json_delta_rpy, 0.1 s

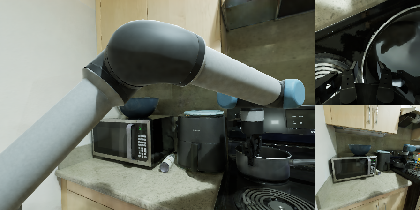R 691 -405 83, 3 -1 -100, 88 -47 3, 38. Camera 5 -292 308, 92 38 0, 38 -92 -3

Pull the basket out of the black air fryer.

{"arm": {"position": {"x": -0.3, "y": 0.1, "z": 9.6}}}
